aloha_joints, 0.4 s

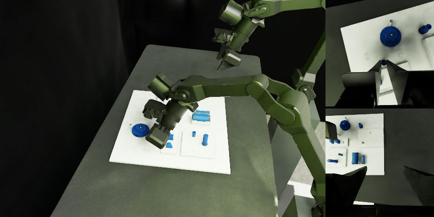R joints 6 82 73 -55 0 0, 336 -215 170, 43 5 -90, 10 -99 0, 86. L joints -20 129 104 -40 -5 -10, 503 80 42, 41 -6 -91, -16 -99 -1, 10. Camera 346 694 693, 17 -74 -65, -97 -23 0
[-0.353, 2.249, 1.808, -0.707, -0.090, -0.172, 0.11, 0.096, 1.438, 1.274, -0.968, -0.006, 0.000, 1.00]

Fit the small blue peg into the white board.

[-0.356, 2.257, 1.803, -0.698, -0.094, -0.174, 0.00, 0.096, 1.438, 1.274, -0.968, -0.006, 0.000, 1.00]
